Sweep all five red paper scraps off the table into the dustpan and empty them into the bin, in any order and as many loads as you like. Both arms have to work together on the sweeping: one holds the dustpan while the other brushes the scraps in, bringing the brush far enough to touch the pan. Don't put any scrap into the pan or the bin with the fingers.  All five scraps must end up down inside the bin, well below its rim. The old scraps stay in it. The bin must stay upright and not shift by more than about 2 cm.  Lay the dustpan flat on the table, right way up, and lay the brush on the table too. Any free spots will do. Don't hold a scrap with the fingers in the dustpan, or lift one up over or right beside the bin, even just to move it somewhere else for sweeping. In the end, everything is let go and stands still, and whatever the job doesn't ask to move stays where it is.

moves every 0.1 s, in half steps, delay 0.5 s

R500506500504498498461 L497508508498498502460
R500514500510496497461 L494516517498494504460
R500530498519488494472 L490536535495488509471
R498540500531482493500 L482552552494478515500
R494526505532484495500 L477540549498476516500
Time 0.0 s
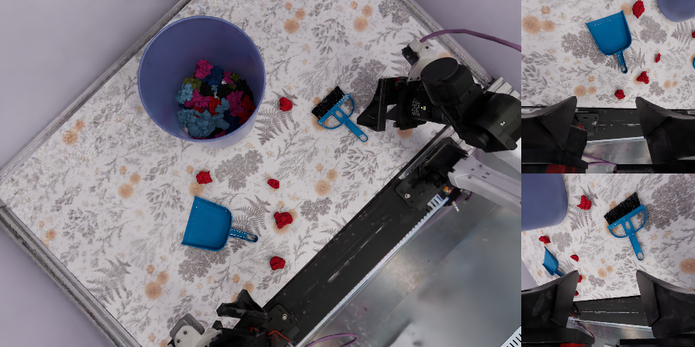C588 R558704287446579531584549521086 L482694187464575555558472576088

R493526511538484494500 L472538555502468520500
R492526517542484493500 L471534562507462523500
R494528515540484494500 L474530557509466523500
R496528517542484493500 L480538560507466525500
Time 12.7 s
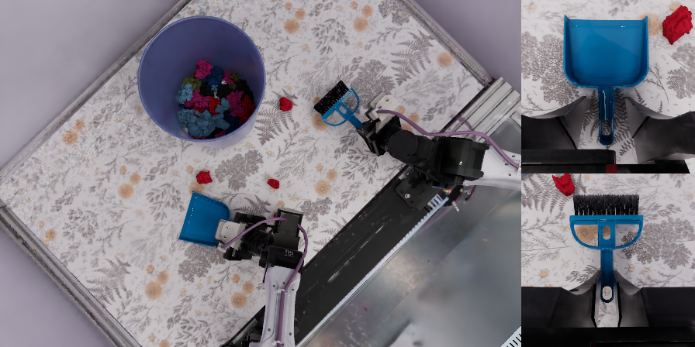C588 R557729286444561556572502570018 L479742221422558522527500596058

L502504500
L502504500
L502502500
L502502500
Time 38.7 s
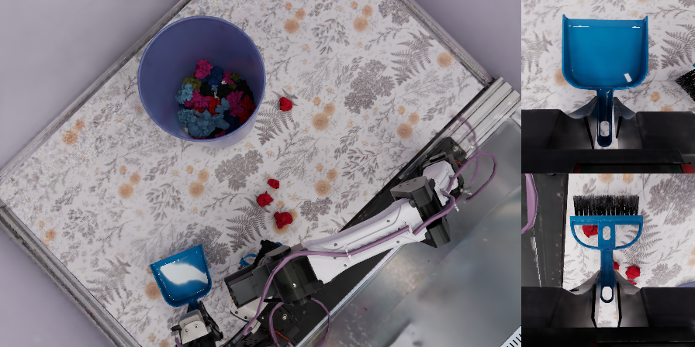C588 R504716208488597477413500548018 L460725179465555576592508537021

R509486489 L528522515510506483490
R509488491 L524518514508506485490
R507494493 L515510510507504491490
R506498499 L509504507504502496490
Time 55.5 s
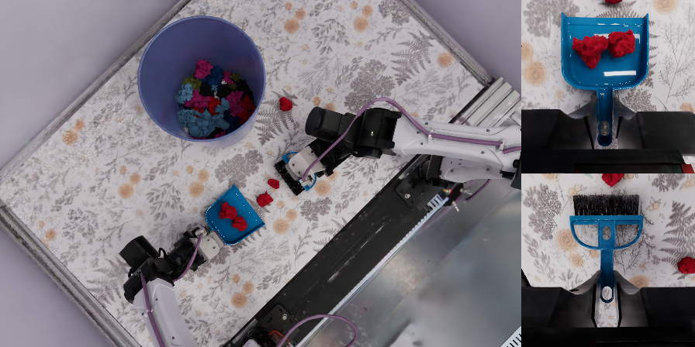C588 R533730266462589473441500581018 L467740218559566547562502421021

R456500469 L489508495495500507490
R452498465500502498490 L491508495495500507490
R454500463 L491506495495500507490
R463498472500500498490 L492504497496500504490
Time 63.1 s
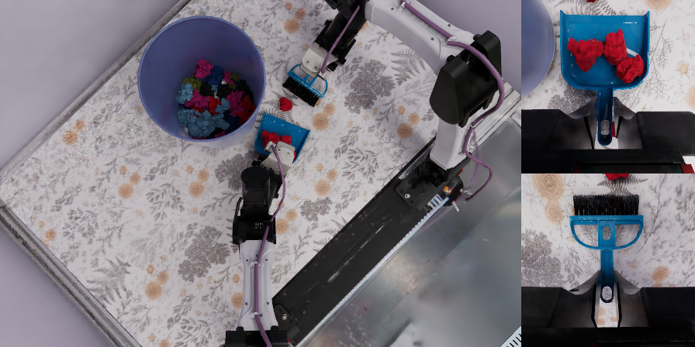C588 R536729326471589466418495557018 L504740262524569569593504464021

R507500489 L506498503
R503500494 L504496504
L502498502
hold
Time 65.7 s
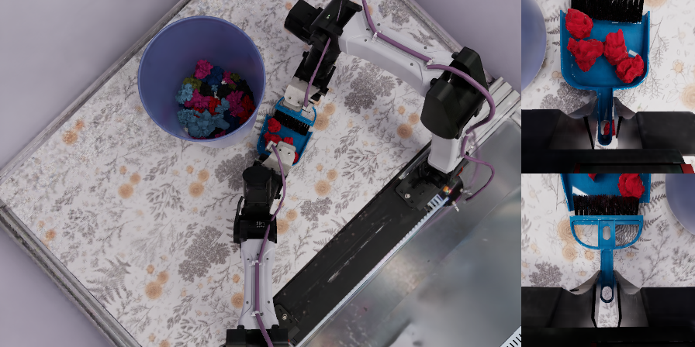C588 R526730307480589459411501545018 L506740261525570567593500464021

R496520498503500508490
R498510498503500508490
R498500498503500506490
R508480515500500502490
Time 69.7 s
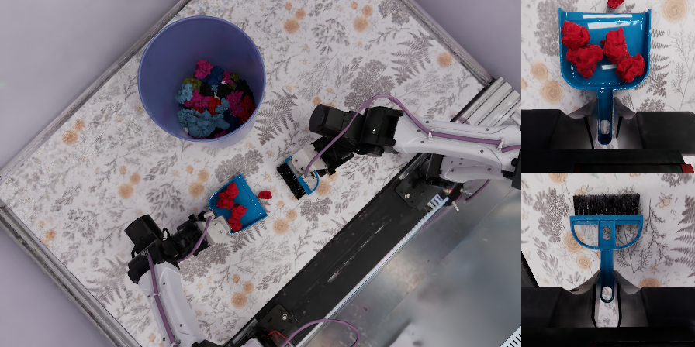C588 R534733263462587468445507583018 L469739226558571540555503416021

R463484514511504511490 L513496505501496494490
R469488515509504511490 L509494507504498496490
R477490515509504511490 L507492507
R477490515507504511490 L505492506
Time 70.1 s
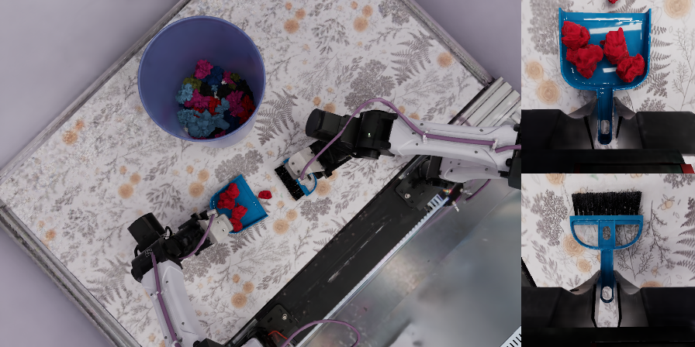C588 R534734263463587469445507583018 L469740226557572540555502417021

R477490515507504511490 L502492504
R477490515507504511490 L502492504
R479492514507502509490 L502492504
R483492512507502507490 L500494502
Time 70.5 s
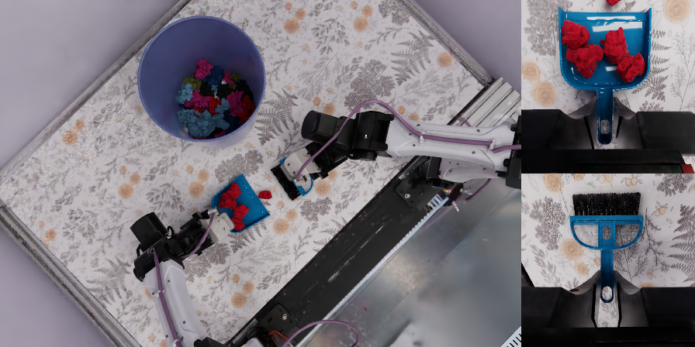C588 R532733263462588470445505583018 L470741226557572540557501418021

R487492507505502506490 L500494502
R490494505 L500496500
R494494501 L500496500
R496494498
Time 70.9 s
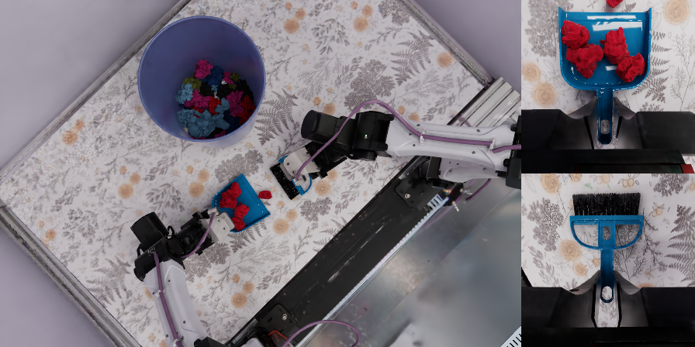C588 R531733264461587471446504584018 L470741226558571541557501418021

R498494498
R500496498
hold
hold
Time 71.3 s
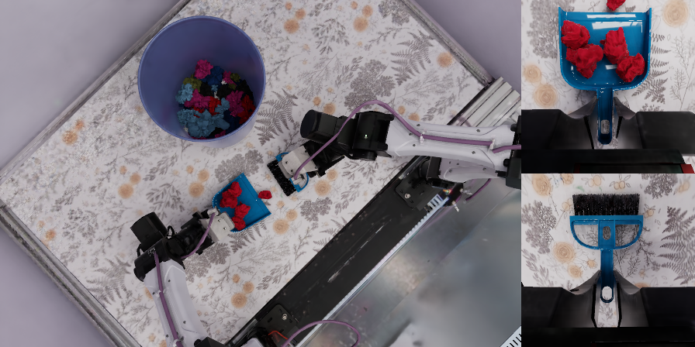C588 R529733265459587474447500585018 L471740226558570541557501418021

hold
hold
hold
hold
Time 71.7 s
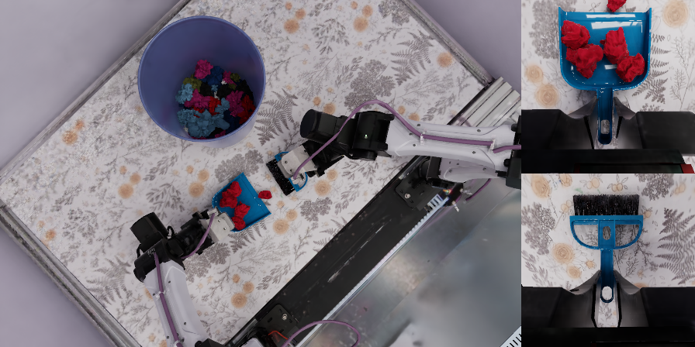C588 R529732265458587474447500585018 L471740226558570541557501418021

R498498496 L493506495496500504490
R493498495 L489510491493500509490
R483498490 L489510491493500507490
R474498487 L489510491493500507490
R468502483 L489510491493500507490
R468512483 L489510493493500507490
R468516483499502494490 L491508493493500507490
R468516485 L491508493495500507490
R464510486 L493506495
R464508486 L494504497
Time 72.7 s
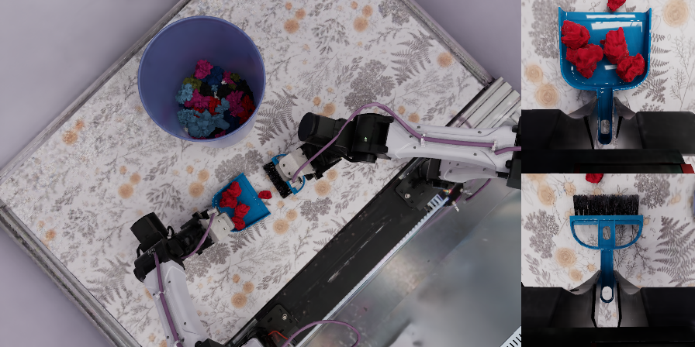C588 R526730263457586473446499584018 L470740226558571541557501418021

R462508486 L496504496
R462508486 L496504496
R462510486 L496504496
R464514486 L496504496
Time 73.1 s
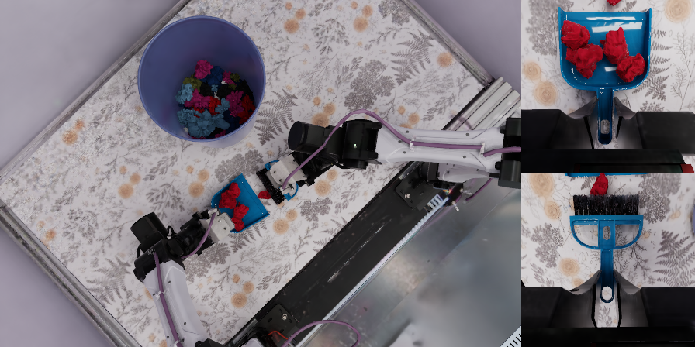C588 R522730260458586472445500583018 L470741226556572540557501418021

R466516486 L496502498
R468518485 L496502498
R471516491502502498490
R475514495
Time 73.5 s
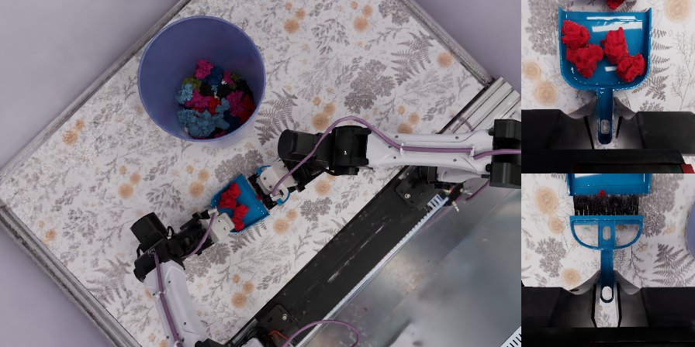C588 R516729256458586472445500583018 L470741226556572540557501418021

R492530501502502496490
R506548503503502492490
R512556503503502492490
R517564504503502490490
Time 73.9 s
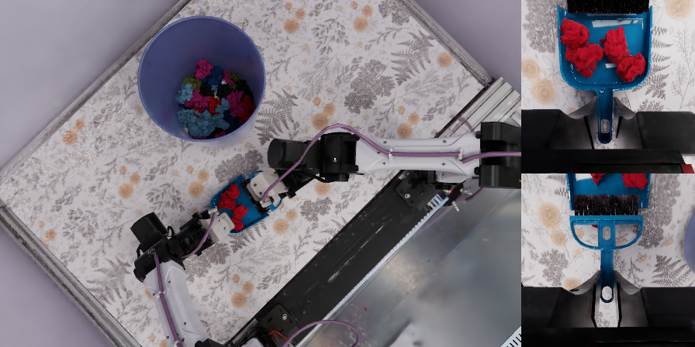C588 R512729253458586472445500583018 L469741225555573539557501418021

R519560504501502488490
R517550504501502490490
R518514514501502494490
R521484524502502498490
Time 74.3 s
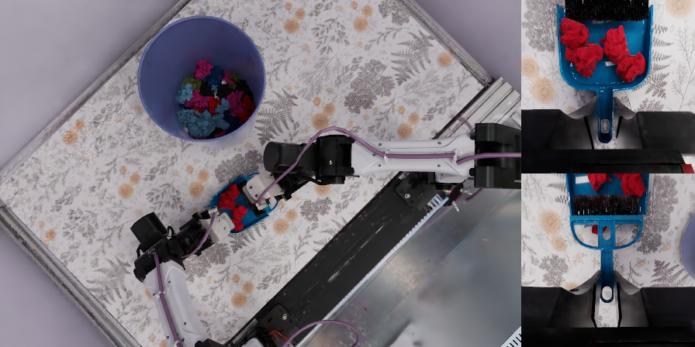C588 R510729252457586472445500583018 L469741225555574539557501418021

R523478526
R538456532 L495480513504500502490
R547440541 L488460519506500503490
R551444547500498500490 L495452507512496497490
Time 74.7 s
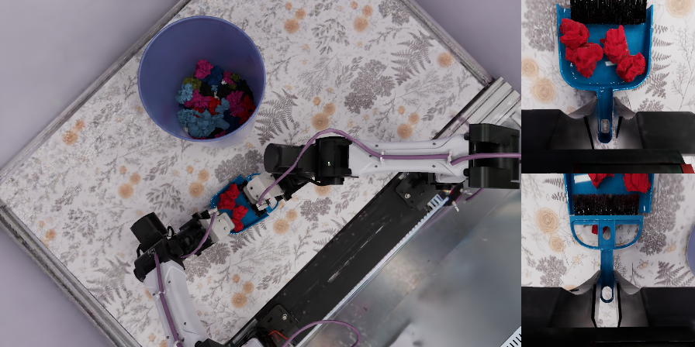C588 R510732252458586472445500583018 L469741225555574539557501418021

R549456545498496502490 L505444491517494488490
R548476537496496502490 L524426479520492482490
R547492529496494500490 L535414474523490475490
R549504523494494499490 L546414479523492473490
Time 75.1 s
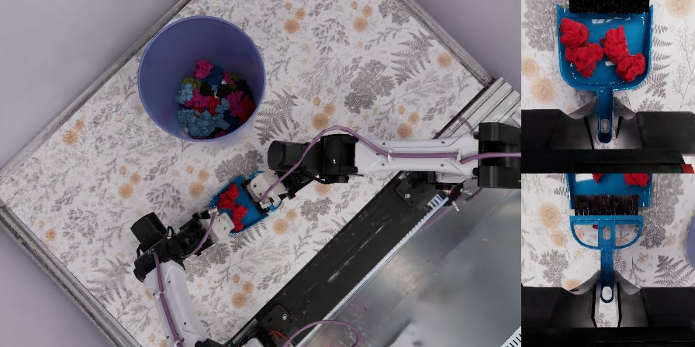C588 R513729254458587473446500584018 L469741225555574539557501418021

R544512515494494497490 L549418489521494474490
R537516510494496497490 L547432493517496474490
R531518505496496496490 L542444495514496476490
R528520503496496496490 L538452498512496477490
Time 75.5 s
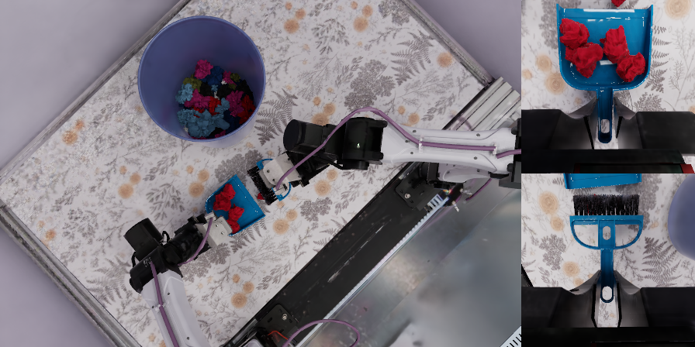C588 R518719260454585474447497585018 L467735224552573544559506419021

R525518505496496496490 L534458498510496479490
R521516506496496496490 L532462500508496479490
R519516506 L526470501506496479490
R519516504 L526472503506496479490
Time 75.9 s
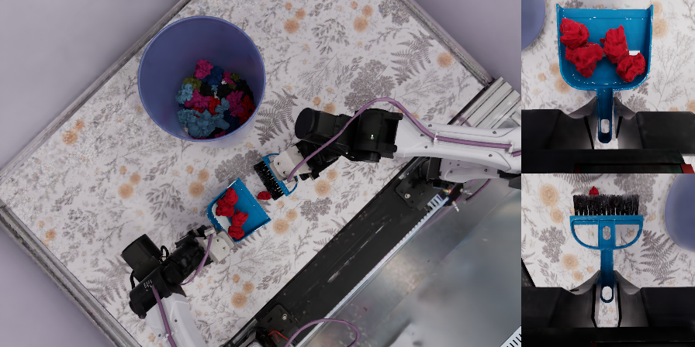C588 R522718263452583473447497585018 L471724222553567551561511421021

R520518502 L526470503508496481490
R523518504496498496490 L527464505508496483490
R523518504 L527462505508496483490
R519514504 L525470505508496481490
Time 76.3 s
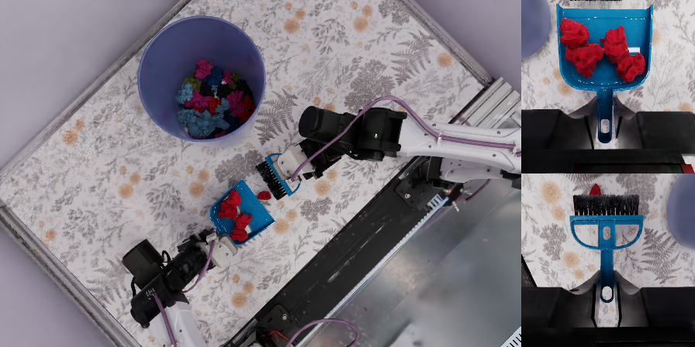C588 R523718263452583472446497584018 L473720221554565553561512422021

R510510501 L523476508506498481490
R510510501 L521480508506498481490
R510510501 L521482508506498483490
R510510501 L519482508506498483490
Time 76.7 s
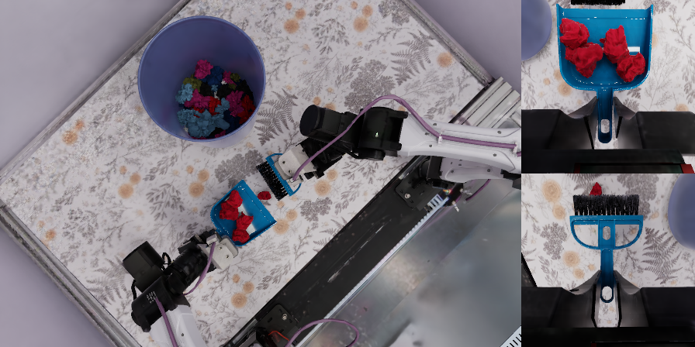C588 R524718263452583471446498584018 L474718220554565554562512423021

R508510501 L519482508506498483490
R506506499 L517482508506498485490
L515486506505500487490
L509490505503500492490
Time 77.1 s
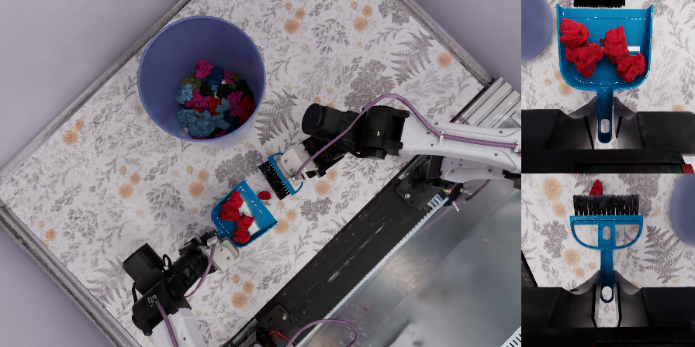C588 R525719263452583470446499584018 L474717220554564554563512423021

L504494504
L500496504
L496498502
L496500502
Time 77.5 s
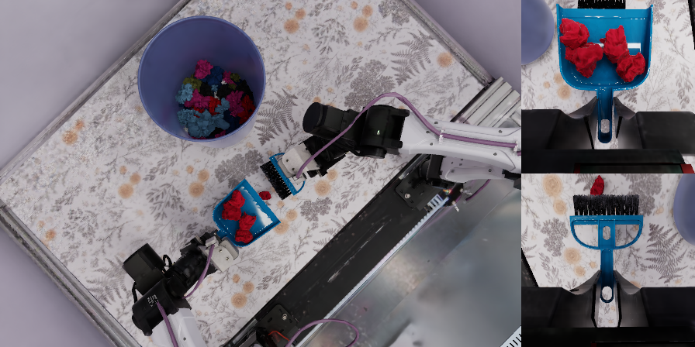C588 R526720264453583470445500584018 L476716221557561556564510424021

L494500503
L496500502
L494500503
L496502502
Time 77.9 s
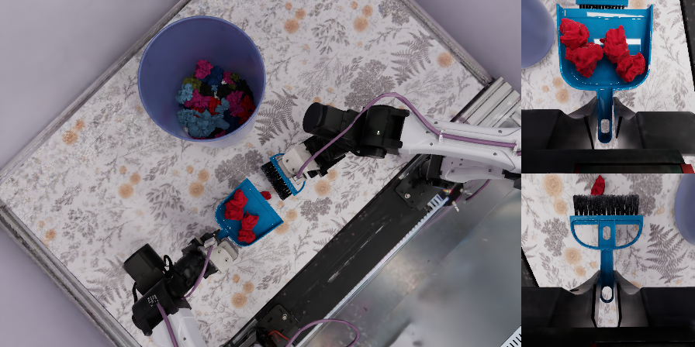C588 R526720263453583469445500584018 L477715221559558556564508424021

hold
L498504500
L498504500
R479484496504500502490 L491506493498498502490
R461468492506500501490 L486508485498496500490
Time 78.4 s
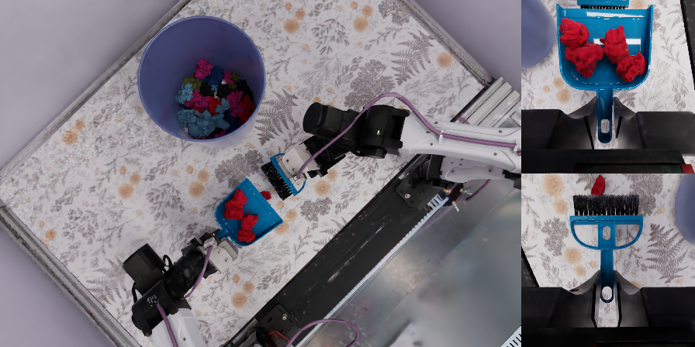C588 R526720263453583469445500584018 L477714221559558557564509424021

R439460475513500493490 L472514467496490498490
R419460461518500482490 L460520448494484499490
R433480461516502478490 L466520449494486499490
R445498460519506470490 L472526443492486497490
R456502463520510466490 L477532436489488495490
R458496468519508472490 L483532439489490495490
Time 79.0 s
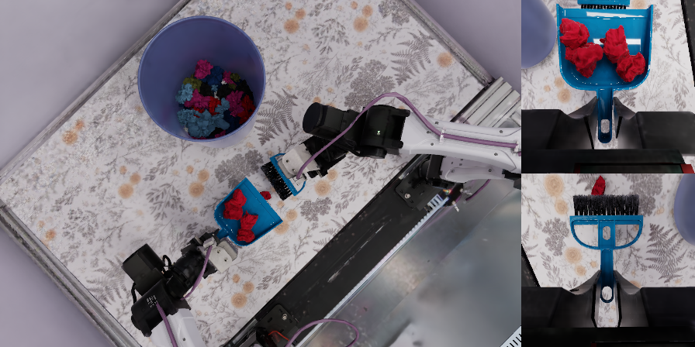C588 R525718263453583470445499583018 L476714221558558557565509425021

R460498464519506474490 L483532439487490495490
R472504469521508472490 L488534441487492493490
R468502469521508472490 L487536439485490494490
R470506465521506474490 L488536441485490494490
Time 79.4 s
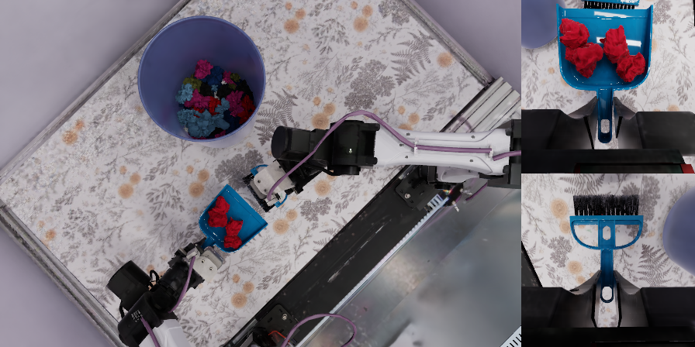C588 R513713256461588474441498581018 L469715215553558562572509431021

R485512475517506476490 L496534448487494493490
R494512485518508480490 L501530454487496493490
R507526493516508480490 L508528461487498493490
R516542496514506478490 L512526466489500493490
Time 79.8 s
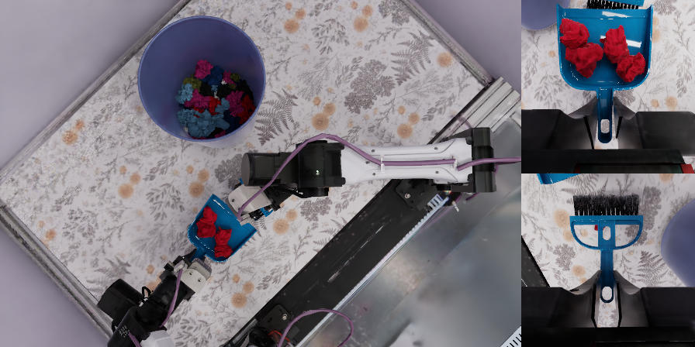C588 R504711248471594481441499581018 L462716208547558566578507438021

R518558500512504483490 L515524472489502493490
R517568504511504487490 L517524474489502493490
R526564515509502491490 L517524476489502493490
R527544523508502499490 L518522478491502495490
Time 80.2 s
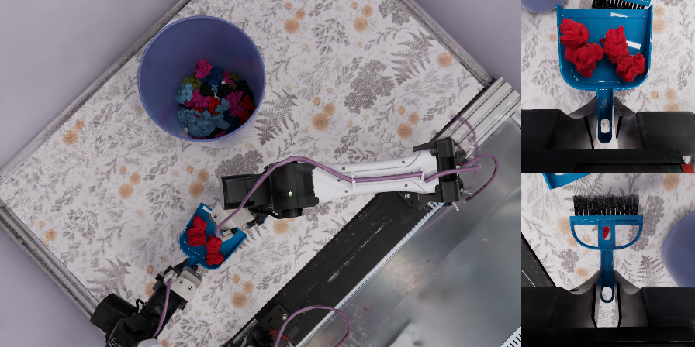C588 R501711245478596485441500581018 L459718204544559567581505442021

R528516531507502507490 L518522478491502495490
R528488537506502513490 L518522478491502495490
R529482543506500513490 L514516482491502495490
R531486547505500511490 L507508489494502497490
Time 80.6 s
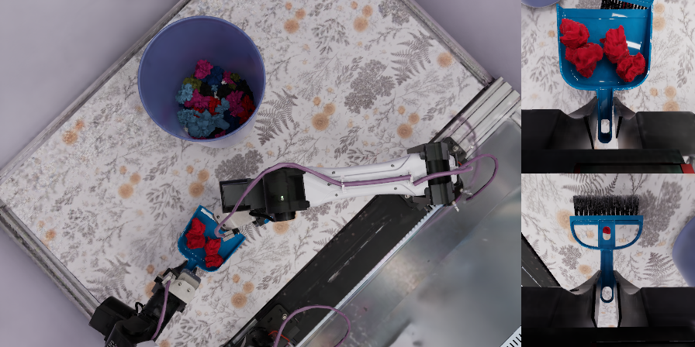C588 R506719245488598487442503582018 L459718203544560567581505442021

R531494545505498510490 L503504494
R533498543505498508490
R522496534505498508490
R513494527505498508490
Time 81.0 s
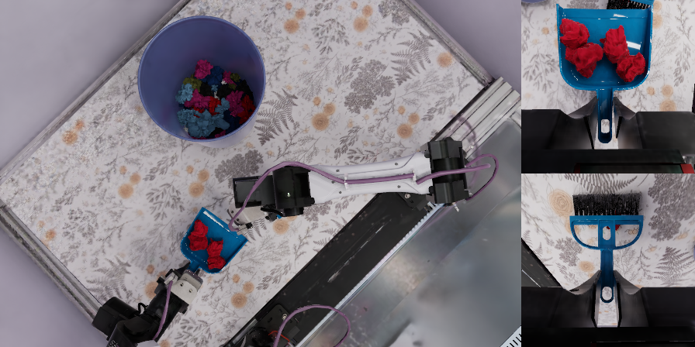C588 R513724248491599489443504582018 L460720202546560566581502442021

R483472510503498512490
R460452500504498516490
R459424496504498514490
R466404498503498512490
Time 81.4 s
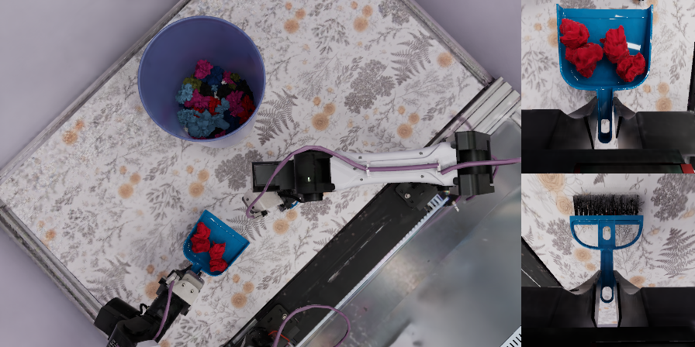C588 R521724254490599489444503583018 L461721200547561564581500441021

R486432500
R515454510506500495490
R532470517505500491490
R530468519505500493490
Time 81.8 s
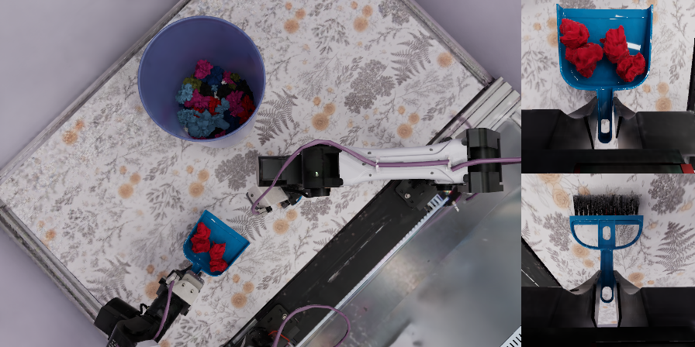C588 R520721255486598489444501583018 L461721200547561564581500441021

R528470521504498498490
R525472523
R524478521504498502490
R526488517
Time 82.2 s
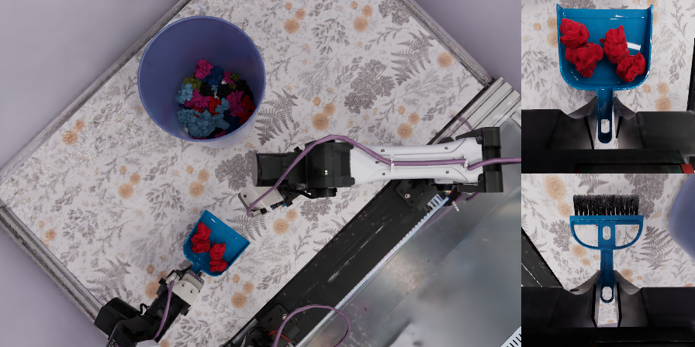C588 R517710255481598489444498582018 L461721200547561564581500441021

R526498513503498494490
R524502514503498494490
R522502516503500494490
R524502514504500496490
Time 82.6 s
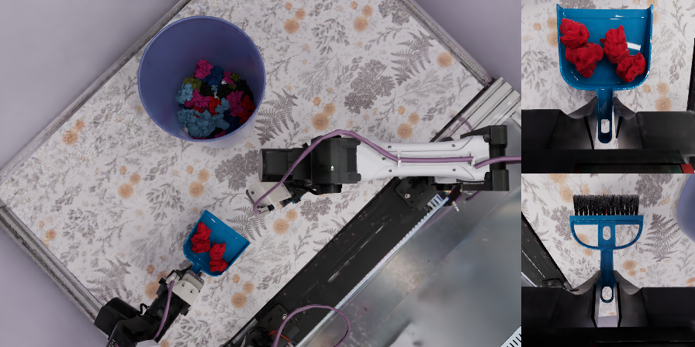C588 R521708257484598490443499582018 L461721200547561564581500441021

R519498512
R513496509
R507494507
R505496508
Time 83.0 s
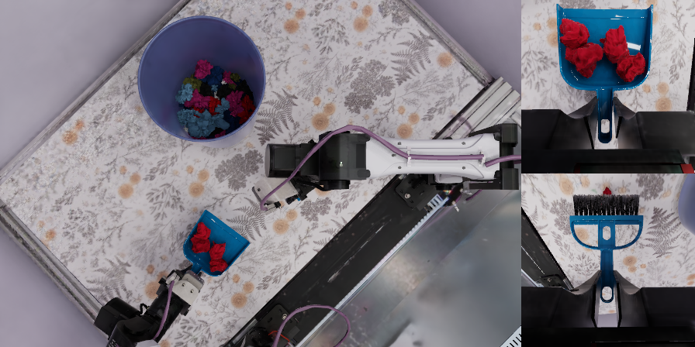C588 R524707259485598490443500582018 L461721200547561564581500441021

R505498508
R505498508
R505498506
R503498506
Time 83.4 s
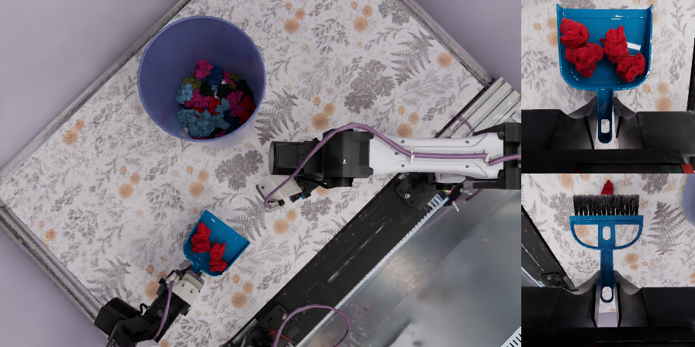C588 R526707259486598490443500582018 L461721200547561564581500441021

R502498504
R502498504
R500498504
hold
hold
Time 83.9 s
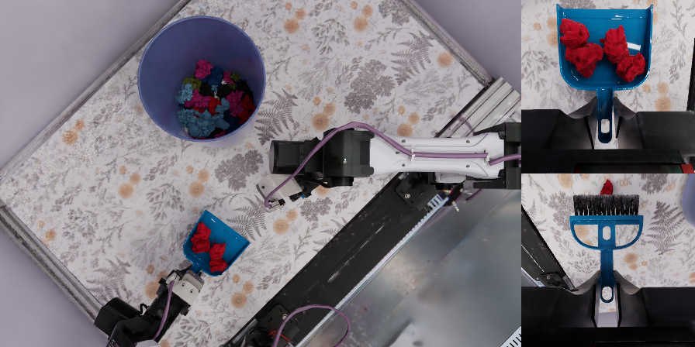C588 R526707260486598490443500582018 L461721200547561564581500441021

hold
hold
hold
R504508504496500502490 L507506511502504502490
R511514507493500507490 L515512523502508502490
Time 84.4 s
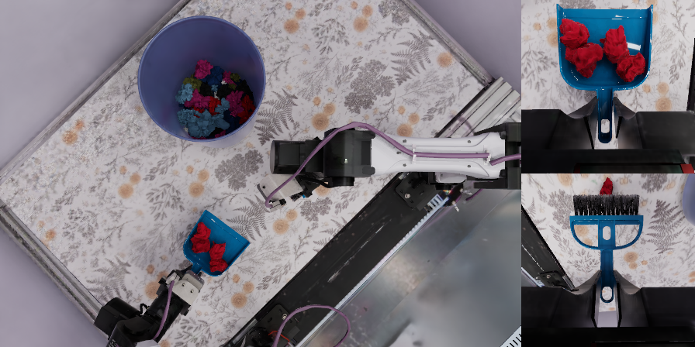C588 R527707260486599491443500582018 L461721200547561564581500441021

R524530515488500515490 L529526543502516500490
R526538517483498524490 L543540560502522500490
R515536512481496528490 L543544560502520498490
R505538508480494534490 L545548561502518498490
R497542506478492537490 L543546564502518500490
R496542502479492532490 L539542558502516500490
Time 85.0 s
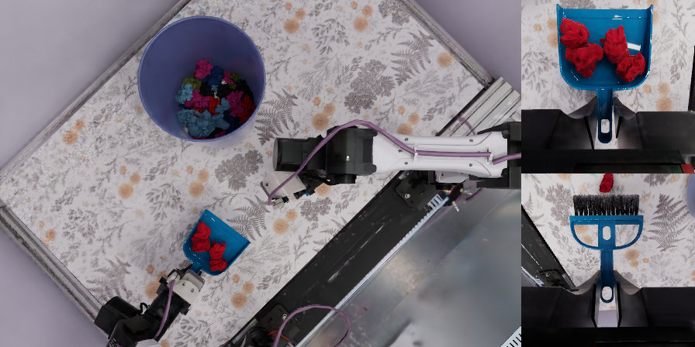C588 R530709262487599491444500583018 L462721201547562563579501439021

R494538505480492534490 L534532569503516506490
R492538503480492538490 L523520578504516514490
R498540500480492536490 L520516572502514518490
R496534500482492534490 L515514567498512520490
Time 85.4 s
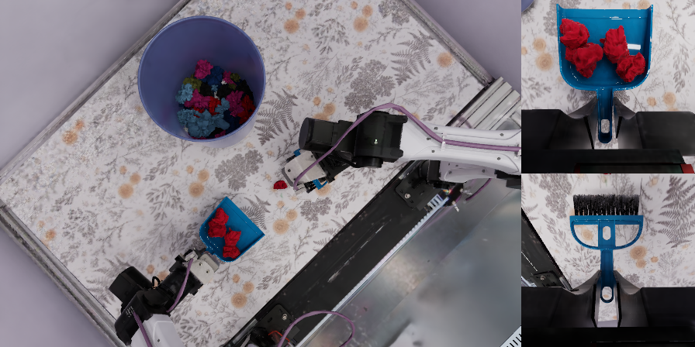C588 R538715266479596485445501584018 L468726210555562555571500429021

R481528494485490530490 L508526535492506519490
R473528491488490523490 L506536513488502517490
R471526489492492517490 L502540498485498514490
R466522486493494513490 L500540496488498515490
